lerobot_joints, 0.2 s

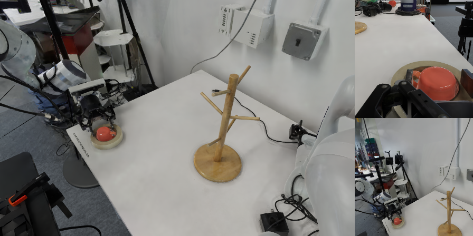R joints 57 77 -16 -64 -24 75 -30, 441 222 40, -12 -97 -23, -99 12 2, 68. Camera 297 -410 631, 46 58 -67, 78 -62 0
{"j1.pos": 57.2, "j2.pos": 77.5, "j3.pos": -15.8, "j4.pos": -64.2, "j5.pos": -24.4, "j6.pos": 74.9, "j7.pos": -30.4, "grip.pos": 78}

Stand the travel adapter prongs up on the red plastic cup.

{"j1.pos": 57.5, "j2.pos": 76.3, "j3.pos": -15.8, "j4.pos": -64.9, "j5.pos": -24.5, "j6.pos": 74.3, "j7.pos": -30.8, "grip.pos": 78}
